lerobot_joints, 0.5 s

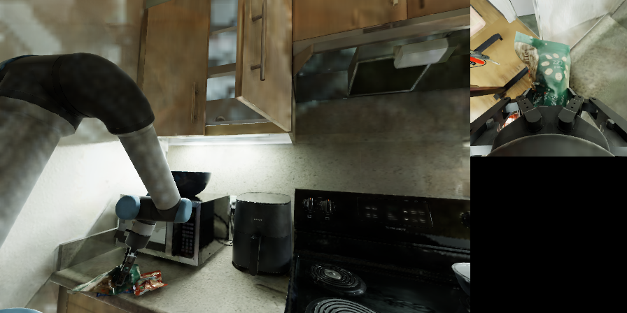R joints -166 -69 116 -126 -73 -124, 411 314 35, -25 24 -94, 69 72 0, 75. Camera -92 -301 420, 93 37 7, 37 -93 4
{"j1.pos": -166.2, "j2.pos": -68.8, "j3.pos": 115.6, "j4.pos": -125.6, "j5.pos": -72.8, "j6.pos": -123.9, "grip.pos": 88}

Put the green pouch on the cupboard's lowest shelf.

{"j1.pos": -166.5, "j2.pos": -71.7, "j3.pos": 114.0, "j4.pos": -121.1, "j5.pos": -72.9, "j6.pos": -124.2, "grip.pos": 41}
